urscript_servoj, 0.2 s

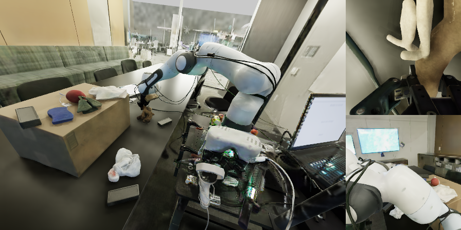R joints -32 80 7 -59 -9 147 -2, 677 -355 34, 12 -5 -99, 39 92 0, 28. Camera 195 564 627, 17 -84 -52, -95 -29 15
servoj([-0.5634, 1.3986, 0.1172, -1.0271, -0.1542, 2.5622, -0.0347])
rq_move(172)

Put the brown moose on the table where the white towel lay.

servoj([-0.5683, 1.2519, 0.1164, -1.1958, -0.1554, 2.5917, -0.0213])
rq_move(254)
